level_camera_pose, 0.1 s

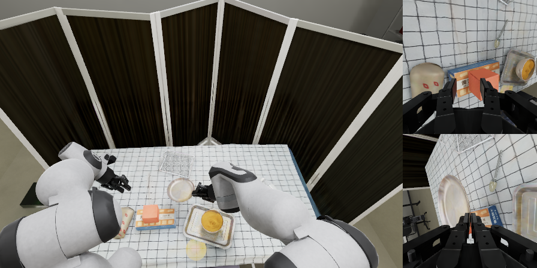R 3 922 496, -70 66 27, 61 75 -24, 4. L -340 927 519, 49 87 -2, 87 -49 -1, 36. Camera 1133, 2 72 69, 100 -3 0
R501730374430566527561575476004 L415732380549587498587451499036

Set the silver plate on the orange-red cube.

R501730374430566527561575476000 L438728380562578497578438501035
